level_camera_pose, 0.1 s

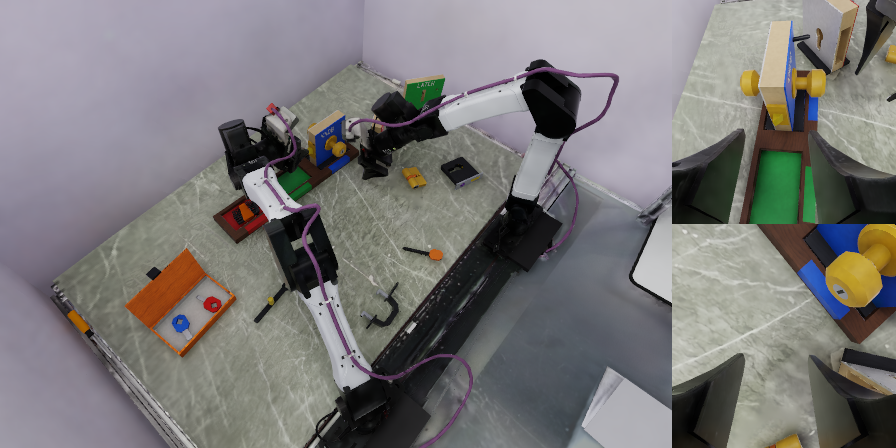R 77 864 737, -68 72 8, -4 -15 99, 57. L -96 780 738, 62 20 76, 75 11 -65, 56. Camera 939, 0 84 54, 100 0 0
R519716434432572508496485599057 L476695435562520576575511435056

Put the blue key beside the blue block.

R519716434432573509497485599056 L470694427553528580584500445056
